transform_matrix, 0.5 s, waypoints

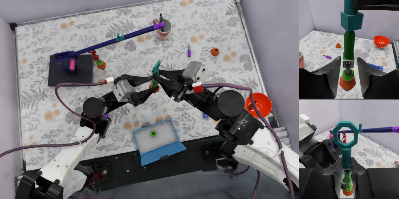R 278 -43 363, 70 71 5, 71 -70 1, 14. L 282 -30 267, 27 -95 16, -96 -27 4, 31. Camera 116 9 883, 18 -3 -98, -18 -98 0
right matrix: -0.042 0.714 0.699 0.278 -0.034 -0.700 0.713 -0.043 0.999 0.006 0.054 0.363; gripper: 0.014
left matrix: -0.010 -0.963 0.271 0.282 0.169 -0.268 -0.948 -0.030 0.986 0.037 0.165 0.267; gripper: 0.031

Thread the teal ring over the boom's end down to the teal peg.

right matrix: -0.027 0.773 0.634 0.276 -0.013 -0.634 0.773 -0.042 1.000 0.013 0.028 0.359; gripper: 0.000
left matrix: -0.070 -0.966 0.249 0.272 0.213 -0.259 -0.942 -0.007 0.974 -0.013 0.224 0.277
